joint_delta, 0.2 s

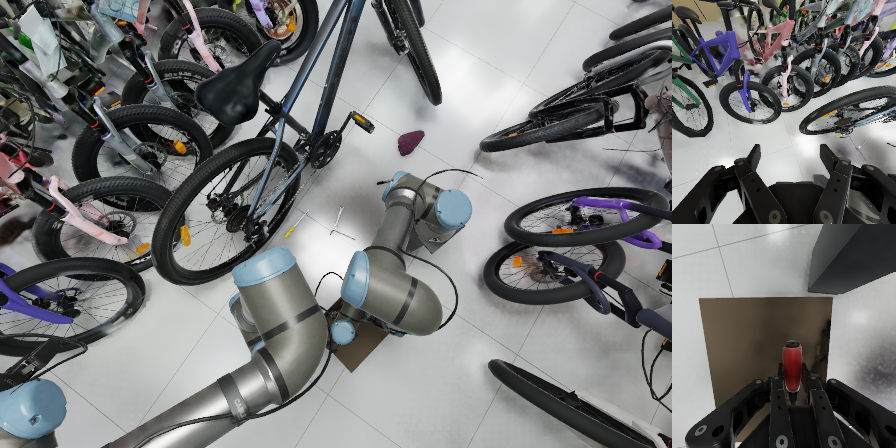R joints 25 -141 -122 -9 91 19, -80 145 152, 0 -1 -100, 100 9 0, 27. L joints -10 -70 -86 -107 64 78, 310 628 870, 47 0 -88, -1 -100 0, 88. Camera 31 91 1579, 15 -12 -98, -63 -78 0

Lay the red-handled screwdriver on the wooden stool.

R505501501498500499473
